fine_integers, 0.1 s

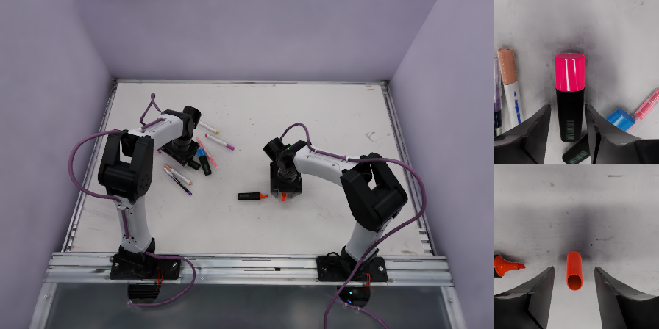R 236 -115 27, 15 -1 -99, 0 -100 1, 45. L 365 224 21, 16 30 -94, 87 -50 -1, 37. Camera -157 2 954, 48 1 -88, 1 -100 0
23574,-11537,2681,31226,47,2385,4526,36495,22356,2102,-25379,-14600,-4278,3672

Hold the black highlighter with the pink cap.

23607,-11512,3802,31227,47,2385,4616,36525,22346,2105,-25384,-14603,-4271,0
